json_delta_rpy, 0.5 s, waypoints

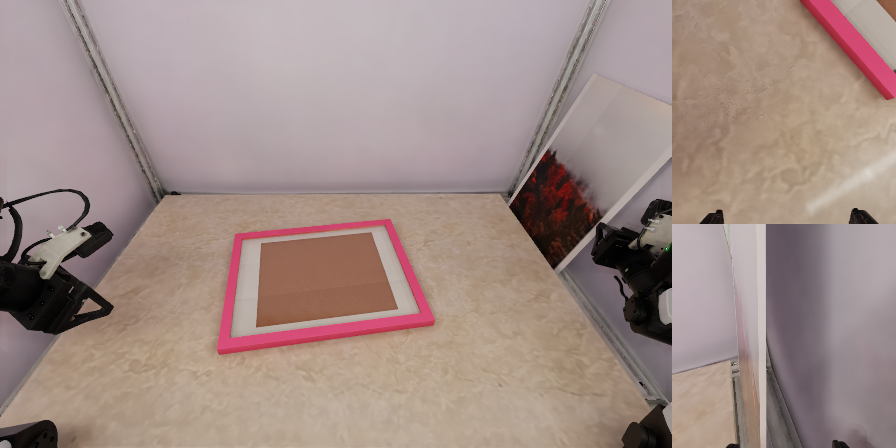R 402 -577 147, 97 -25 -5, -26 -96 -12, 38. L 204 383 183, 44 -24 -86, -50 -87 -1, 54. Camera -86 3 579, 77 0 -64, 0 -100 0

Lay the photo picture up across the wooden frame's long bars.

{"right": {"position": {"x": 26.8, "y": 6.9, "z": -6.1}, "rotation": {"roll": 1.0, "pitch": 0.9, "yaw": 1.4}, "grip": 0.39}, "left": {"position": {"x": -0.1, "y": 0.2, "z": 0.1}, "rotation": {"roll": -0.1, "pitch": 0.0, "yaw": 0.1}}}
